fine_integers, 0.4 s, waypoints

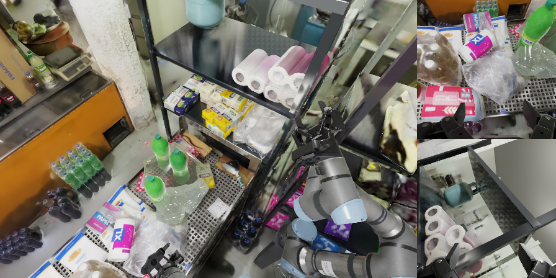R 249 -277 859, 73 -66 19, -40 -19 90, 88. L 374 313 418, 49 1 -87, -1 -100 -1, 87. Camera 178 274 1341, 38 -45 -81, -76 -65 0
24932,-27702,85921,14354,2987,10400,8760,37427,31259,41807,-30292,174,-7988,8746

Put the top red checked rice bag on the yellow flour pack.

23887,-28019,86603,14296,2854,10432,8722,37427,31259,41808,-30292,174,-7988,8760
